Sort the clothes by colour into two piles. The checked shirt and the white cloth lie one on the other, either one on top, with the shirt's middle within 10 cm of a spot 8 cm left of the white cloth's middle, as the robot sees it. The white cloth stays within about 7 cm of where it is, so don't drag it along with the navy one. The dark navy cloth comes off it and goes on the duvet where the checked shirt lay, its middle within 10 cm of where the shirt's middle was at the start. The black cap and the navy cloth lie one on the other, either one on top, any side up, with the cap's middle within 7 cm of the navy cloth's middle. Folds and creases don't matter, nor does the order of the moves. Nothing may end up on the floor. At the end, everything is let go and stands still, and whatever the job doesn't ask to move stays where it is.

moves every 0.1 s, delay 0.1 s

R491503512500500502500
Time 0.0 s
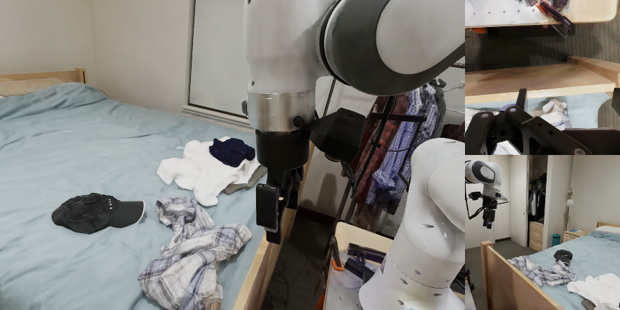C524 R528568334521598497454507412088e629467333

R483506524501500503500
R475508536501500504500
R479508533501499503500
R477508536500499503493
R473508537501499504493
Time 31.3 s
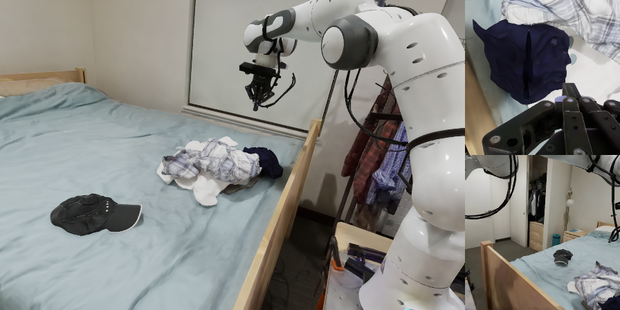C524 R531562516495600505414493551000e573491400

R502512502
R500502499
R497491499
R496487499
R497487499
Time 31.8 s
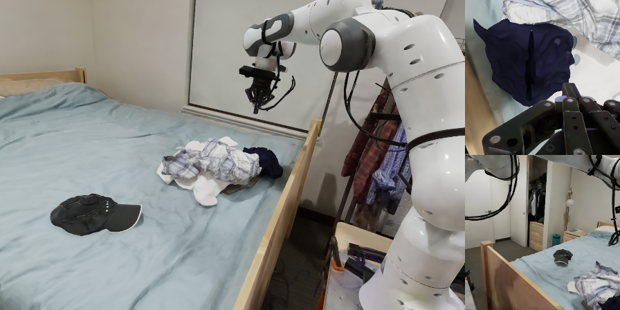C524 R532568517497600504414495552000e573492401

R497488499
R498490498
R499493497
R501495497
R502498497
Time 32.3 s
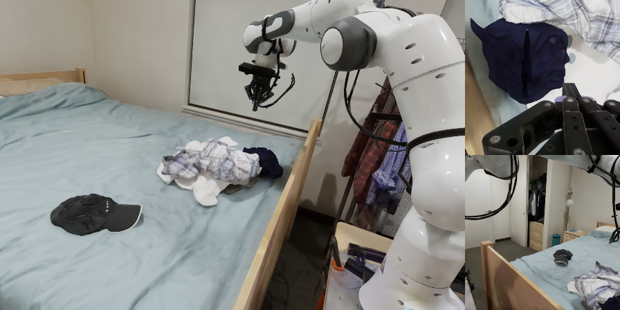C524 R531565518495600506414493551000e573491400

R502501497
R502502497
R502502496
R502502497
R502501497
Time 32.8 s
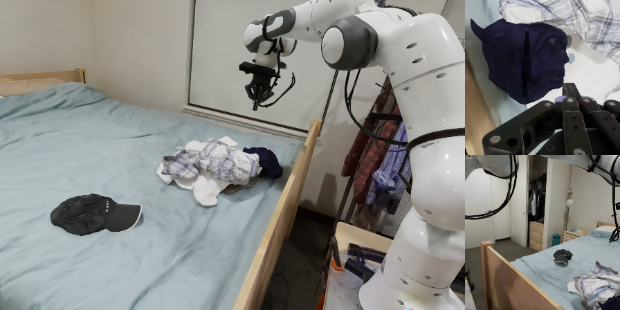C524 R531565517495600505414493551000e573491400

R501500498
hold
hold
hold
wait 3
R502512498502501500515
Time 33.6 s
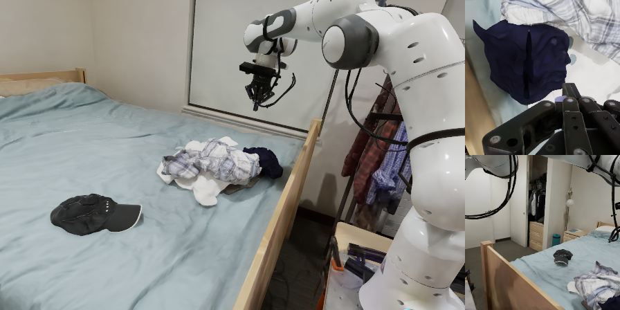C524 R532565517495600505414494551000e573490399

R504524495504502501515
R505534494507503502527
R505538493508504503518
R506536491508504503530
R506530491507504503524
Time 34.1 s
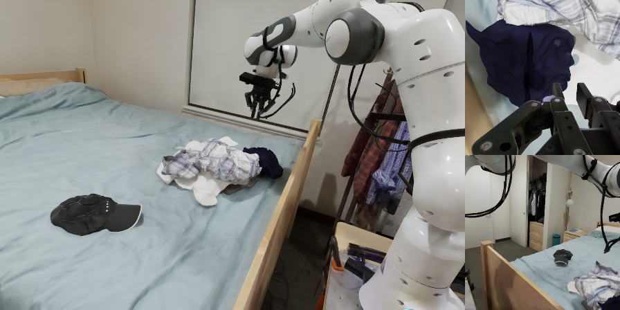C524 R533577515494599510415490552030e573487397

R506524492506504503516
R504513495505504502507
R503509497505504502515
R502507500505504502515
R502507501505504502512
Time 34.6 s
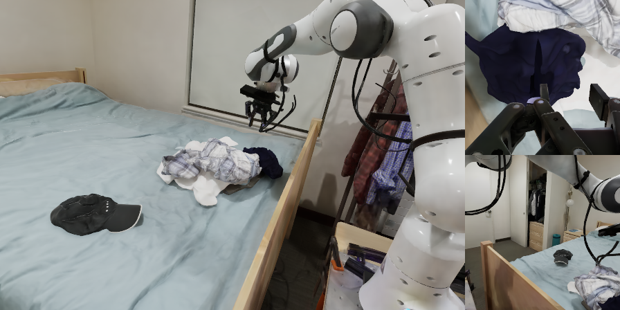C524 R534584512493599514416487553057e574485394

R502508502504504502500
R502508502504504502500
R502507503504504502500
R501507503504504503500
R501504504504503503500
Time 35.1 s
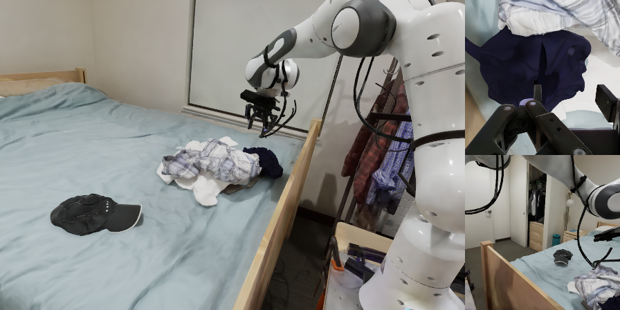C524 R535588511493598516417485554060e574484393

R500501504503503503500
R499499505503503503500
R498497505503503503500
R497497505503503503500
R497497505502503502500
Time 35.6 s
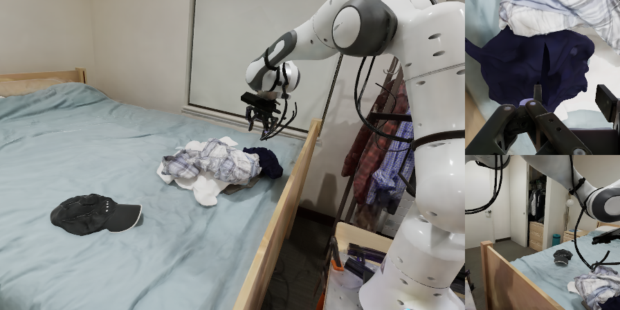C524 R536589511493598518417484554060e574484393

R498498504502502502500
R499499503
R501500503
R502500501
hold
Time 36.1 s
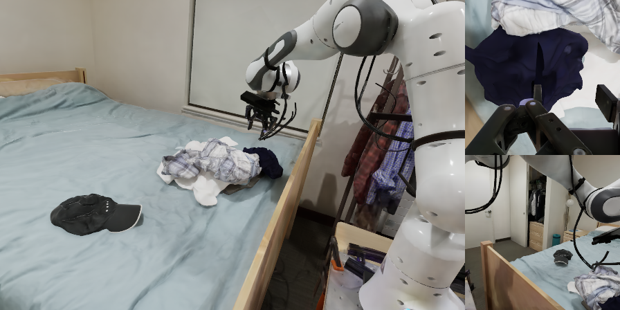C524 R535589512491598520419482556060e574484392

hold
hold
hold
R512507494495501503500
R524513488490503507500
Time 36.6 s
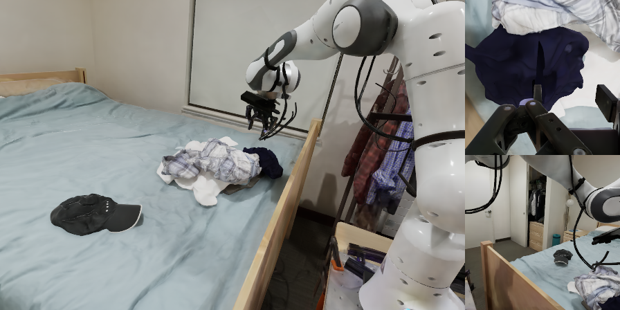C524 R535589512491598520420481556060e574483393

R532517485488503509500
R538519482486502510500
R537520479485502511500
R531519477485501511500
R520525480487500510500
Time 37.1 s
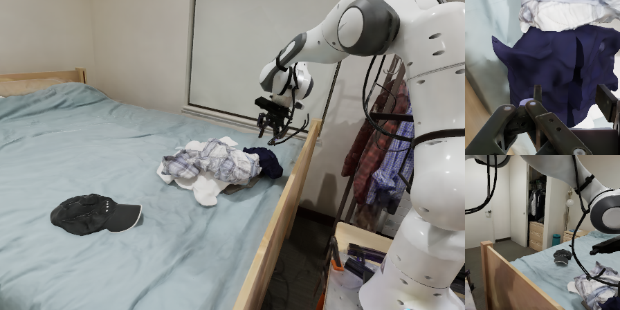C524 R550597506481598506426482565060e579484395

R509532483489499509500
R497536489493499506500
R491538494495498504500
R490530499497498502500
R490526503
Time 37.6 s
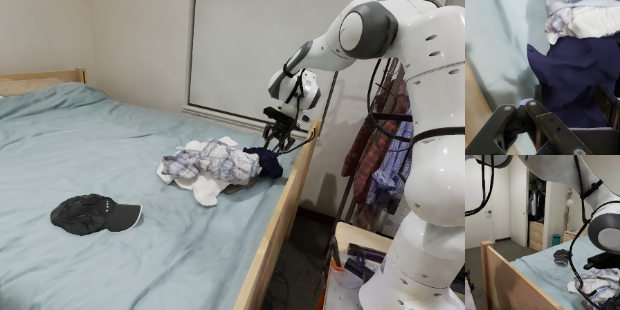C524 R551608500475597497429484568060e581486399

R492522506
R492520507
R493516507501497502500
R493516507501497502500
R493516507
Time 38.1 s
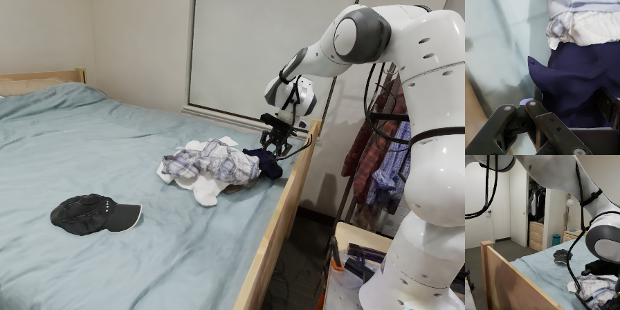C524 R550612500475597497428484568060e580488400

R493518507
R493519507
R492520507
R492520507
R492518507
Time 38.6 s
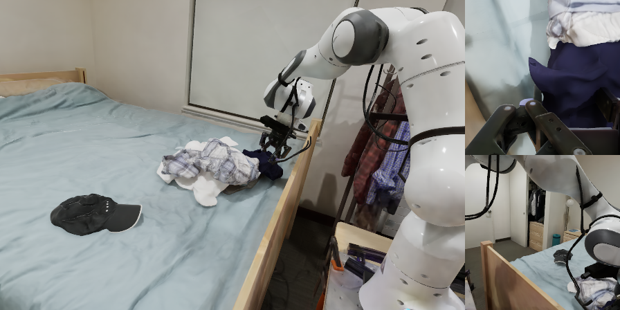C524 R550615500475597497428483568060e579489401

R492516507
R492515507
R492515507
R492515507
R492515507
R492513507
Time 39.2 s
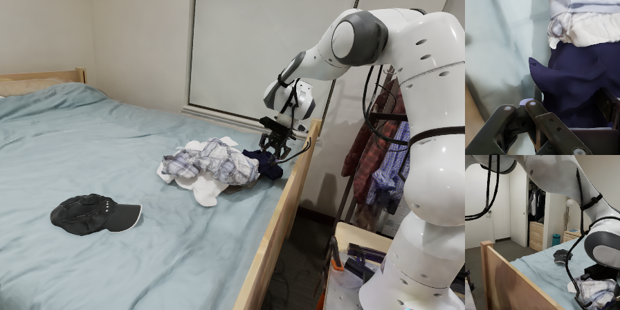C524 R550616500475597497428483567060e579489402

R492512508
R492511508
R492511508
R492511508
R492511508
R492511508
R492511508
R492511508
R492511508
R492511508
R493513510500499501460
R494515512500499501460
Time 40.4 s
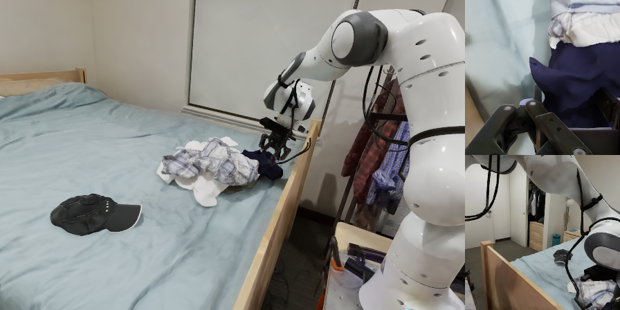C524 R550616500474597497428483567057e579490402

R495515511500499501460
R497518511500499500460
R499519511500499500461
R499519511500499500471
R499517509500499500479
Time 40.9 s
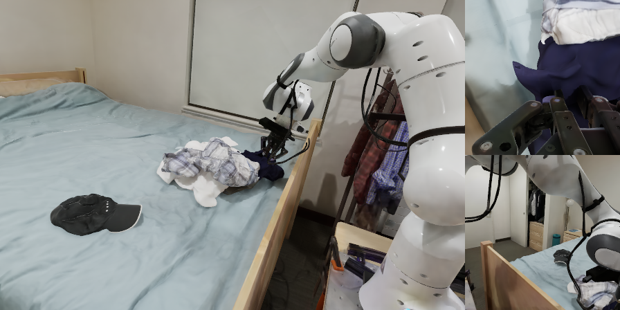C524 R550617502474597498428482567018e579491403

R497516508500499500483
R497515507500499500484
R496514507500498500484
R496514507
R496514507
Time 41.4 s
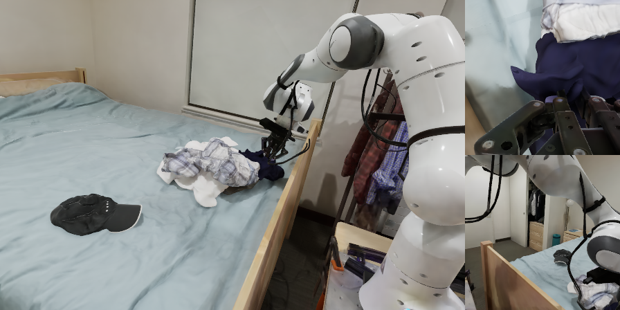C524 R550618502474597498428482567017e579491404

R496514506
R496514506
R496514506
R496514506
R496514506
R496514506
R496514506
R496514506
R496514506
R497512505497507500490
R497511504495515500490
R498509503493522499490
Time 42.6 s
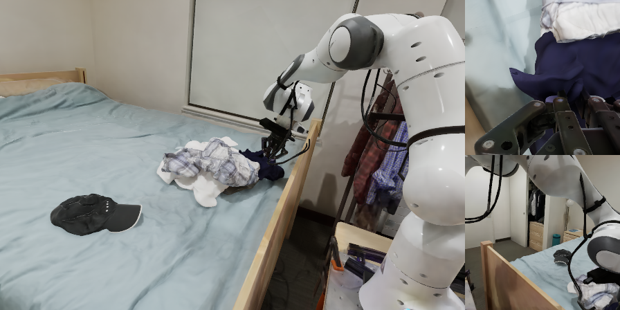C524 R550618502474596498430483569016e579491404

R498508502492526499485
R498508502493519499486
R498509501495511499488
R497509500497506498489
R497510500497503498490
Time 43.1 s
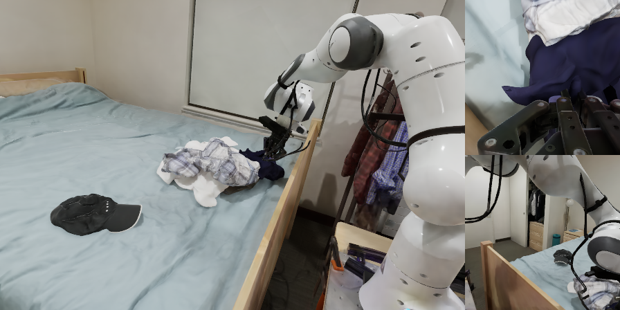C524 R550617503473596498448486584011e579491404

R497509500498502498490
R497509500
R497509500
R497509500
R497508500
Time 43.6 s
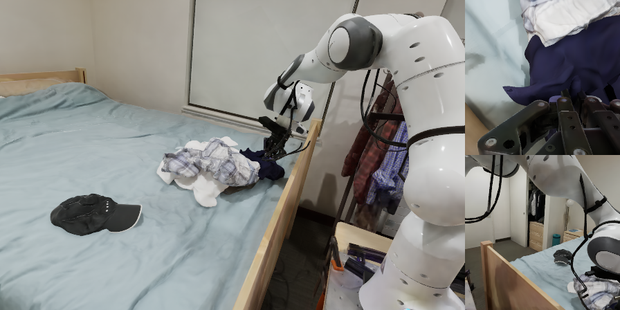C524 R550618503473596498449487585010e579491404

R497507501
R496507501
R496507501
R496507501
R496507501
R496507501
R496507501
R496507501
R496506501
R496506501
R496502501
R496498501498499498491
R497490503497498496491
R497482505497498494491
R498472509496497492491
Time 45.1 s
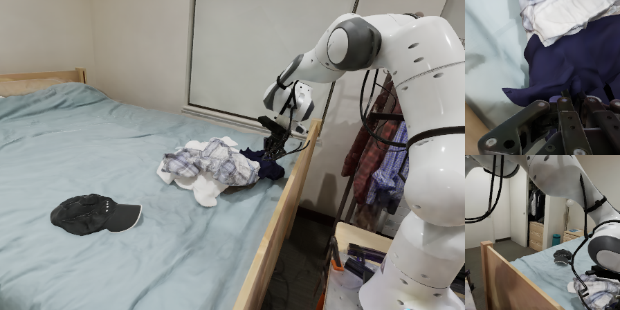C524 R550617503474597498449488585010e578492403

R499465512496496491491
R501460514495496490491
R503457516495496489491
R506456515495496489491
R508455515496496488491
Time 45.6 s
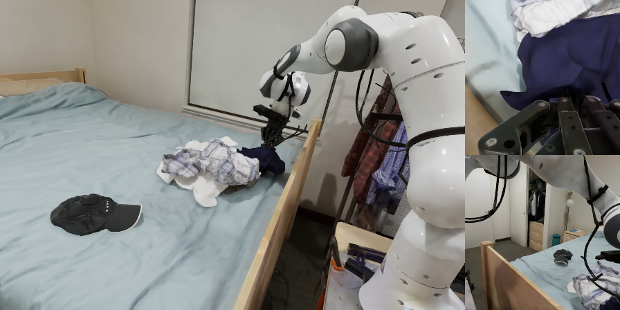C524 R548603507484598493444497583009e576492403

R508451512498494490491
R508446510500493491491
R508442505501492493491
R508438500502492493491
R509435495502492494491
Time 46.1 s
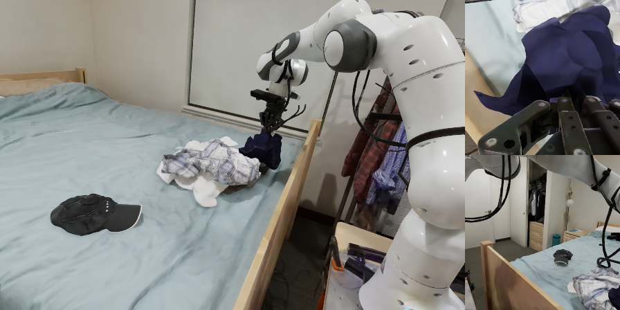C524 R547587511491599493437500577009e576491402

R510432493502491494491
R510432490502490495491
R510432489502490495491
R508435485503489494491
R506437482503488494491
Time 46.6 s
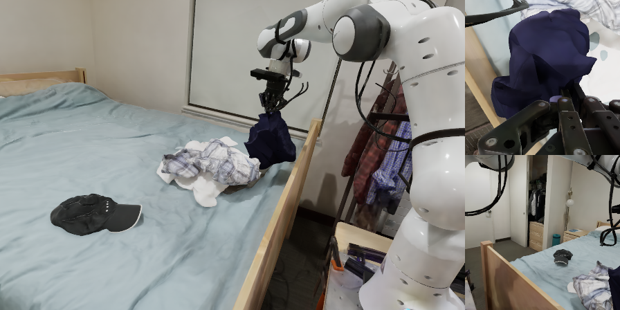C524 R545568510495600496430499571009e578485397

R500441472503487494491
R496444464502487495491
R493455458501488496491
R493466453500490496491
R495476452500491497491
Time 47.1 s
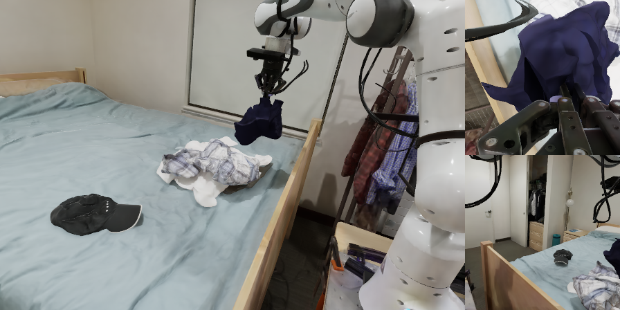C524 R537550500498600500420498560009e579478387

R495484451499492497491
R494488450499492497491
R493490452500493498491
R491491453501494498491
R490491454502495498491
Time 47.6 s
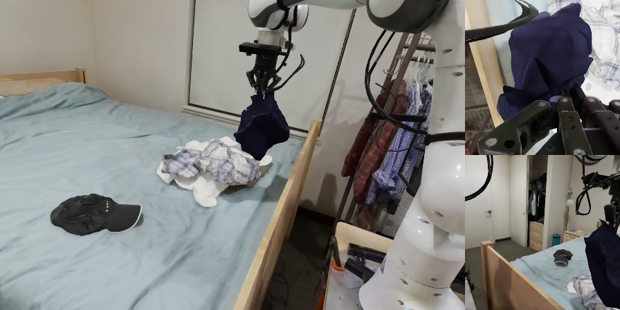C524 R528548484499600497414501551009e582472378

R490491456503495498491
R490491456503495498491
R490491456503495499491
R491491457503495499491
R490491457502495499491
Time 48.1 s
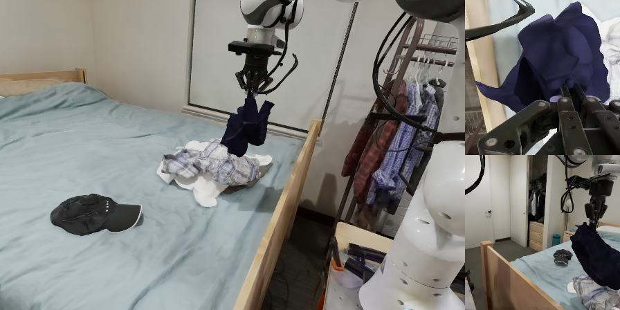C524 R518548468499600497410501544009e585468371

R490491457503495499491
R490491460503496498491
R490491460503496498491
R490491460504495498491
R490491462504495499491
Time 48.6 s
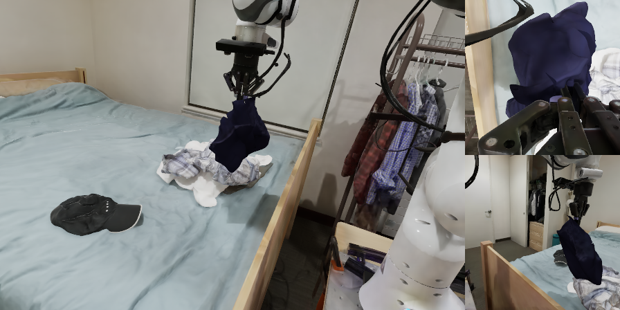C524 R509547452500600496407501537009e588466365

R489491462504495499491
R489491462504495499491
R490491464504496499491
R489493464504495499491
R489494465504495499491
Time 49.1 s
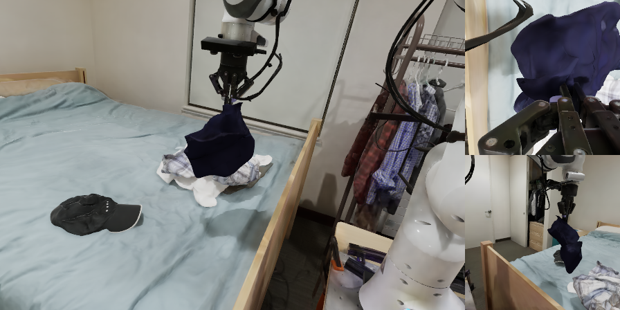C524 R501547438500600496405501530009e590465361

R489495466504495499491
R489501467504495499491
R489505468505494499491
R490508470505494499491
R492516474504495499491
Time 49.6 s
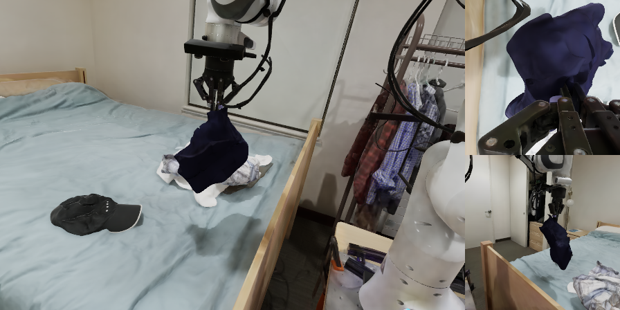C524 R492550423500600496402501522009e590464358

R494522477504496499491
R496525481504498499491
R498531487504498499491
R499536492504499500491
R500538496504499500491
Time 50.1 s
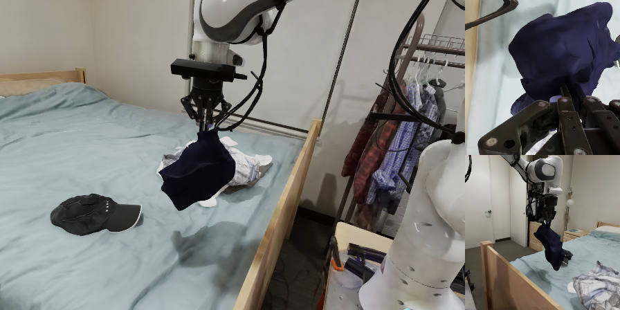C524 R487561412500600496401501516009e588464357

R502540499504499499491
R502541500503499499491
R502539501503499499491
R502540501503499500491
R501540500503499500491
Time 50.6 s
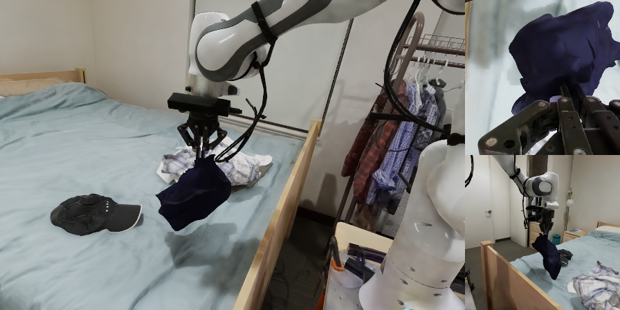C524 R486579409501600497401501515009e583466358

R501539499503498500491
R500538494
R500538490
R500538487502498500491
R499537482
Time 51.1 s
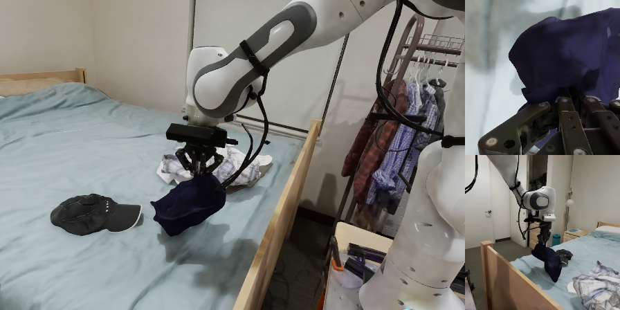C524 R486596406500600498401501513009e576468360

R499536477
R498535475501499500491
R498536473
R498534474501498500491
R497531476
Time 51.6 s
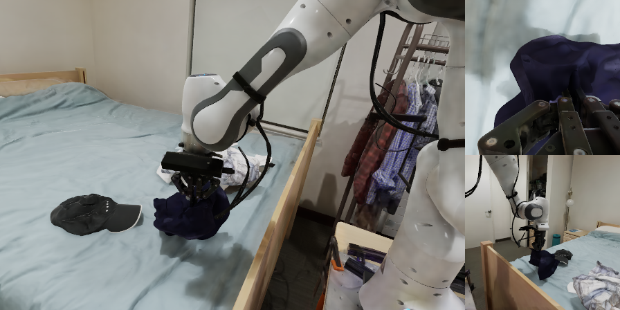C524 R485611396500600499401500511009e570471361

R497525480
R499522487
R501519493
R502517497
R503516499
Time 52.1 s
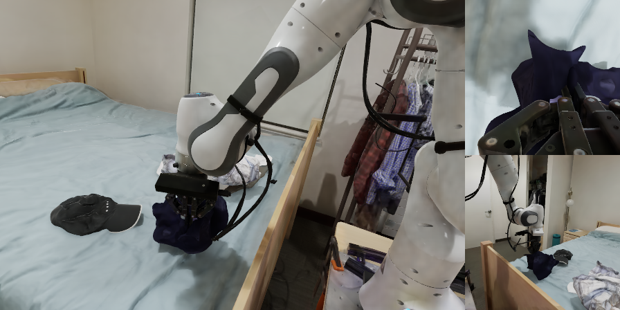C524 R483618390500600499400500510009e565474361

R503515500
R504515500
R504515501
R504515502
R504513503
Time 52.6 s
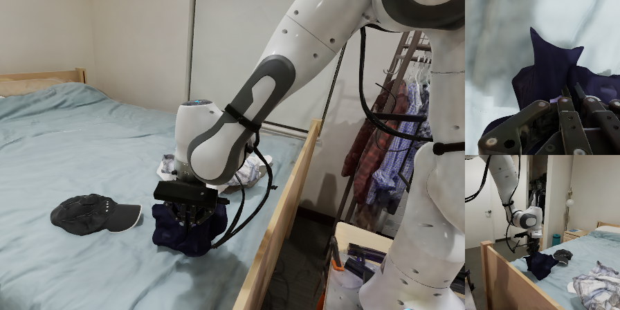C524 R483622388500600499400500509009e563475361

R504510505
R505508506
R505506508
R505506508
R505506508
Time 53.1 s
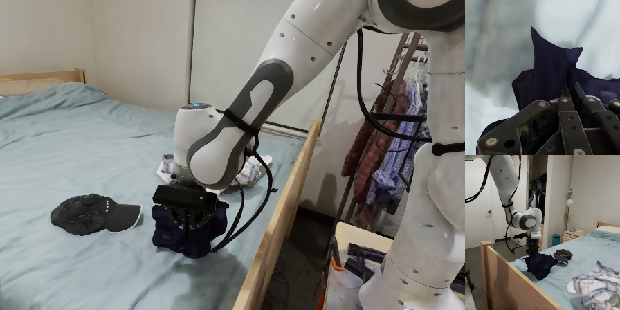C524 R483624387500600499400500509009e562476361

R505505508
R505505508
R505504508
R505504508
R505504508
R505504508
R504504508
R504503508
R504503508
R504503508
R504503508
R504502508501499499540
R504501508501499499540
R503491508501495499540
R500479507502490500540
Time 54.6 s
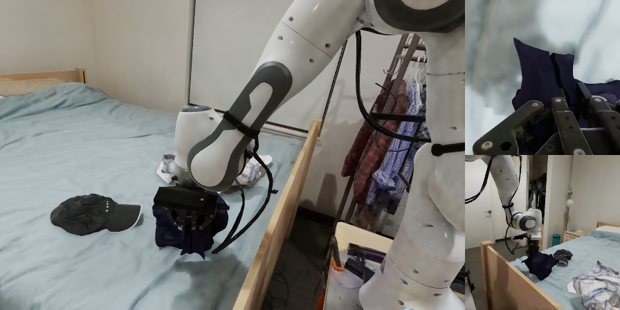C524 R484625388501600499401501510028e562476361

R497460505502482501532
R495443504502476501524
R494432503501473500515
R494427502501471500507
R490433503501470500500
